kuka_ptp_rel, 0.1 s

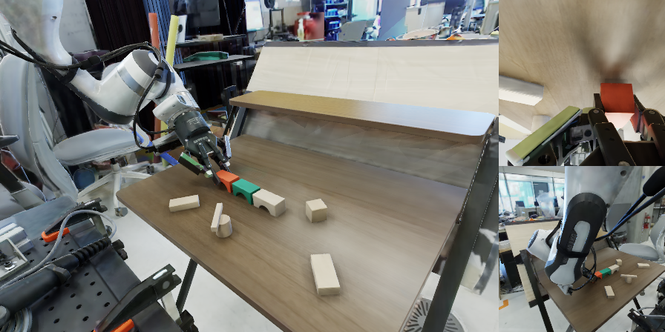R joints 49 61 -32 -92 -16 125 128, 598 89 24, -1 -71 -71, 100 1 -1, 30. Camera 283 -398 334, 57 69 -45, 74 -67 -10

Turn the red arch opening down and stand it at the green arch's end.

PTP_REL {A1 0.14, A2 -0.43, A3 -0.12, A4 -0.42, A5 -0.07, A6 0.16, A7 -0.15}
GRIP(68.7)
